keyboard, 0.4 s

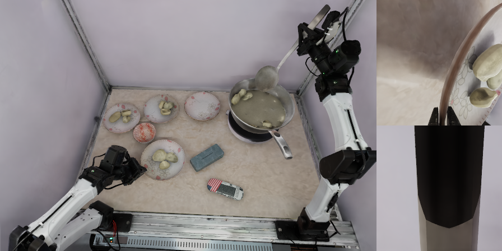R 393 434 687, -37 -28 89, 91 6 40, 9. L -204 863 332, 52 78 35, 63 -63 46, 6. Camera 965, -1 84 54, 100 1 0

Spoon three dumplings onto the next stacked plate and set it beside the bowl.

R> x9 L> f1 x6
